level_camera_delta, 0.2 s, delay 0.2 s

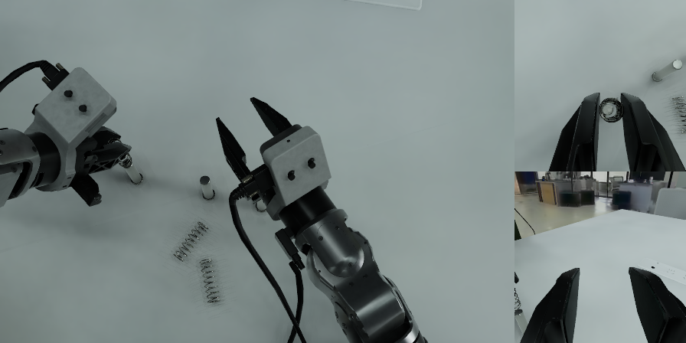R -16 535 237, -54 2 84, 84 1 54, 37. L -150 589 230, 47 77 44, 70 -2 -71, 15. Camera 705, 0 95 32, 100 0 0

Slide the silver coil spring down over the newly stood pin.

R500500500500500500499 L500506500501500501485
